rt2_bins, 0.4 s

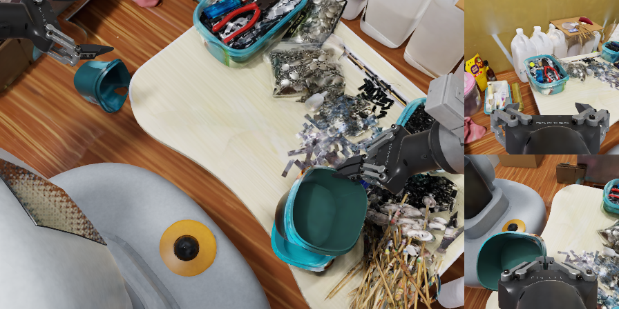R 407 -98 162, -39 45 -80, 86 48 -15, 3. L 307 321 167, 78 -23 -58, -28 -96 0, 102. Camera 126 -188 930, 23 26 -94, 75 -67 0

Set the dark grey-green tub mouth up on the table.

0 124 147 131 119 133 45 255 128 128 128 128 128 128 0
